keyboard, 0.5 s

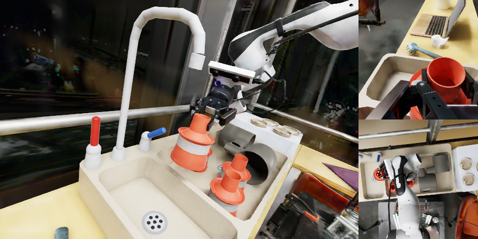R 95 153 436, -45 40 -80, -87 0 49, 47. Camera 428, 8 34 94, 97 -23 0

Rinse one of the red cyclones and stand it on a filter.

> a30 f7 s48 k2 q5 j2 x41
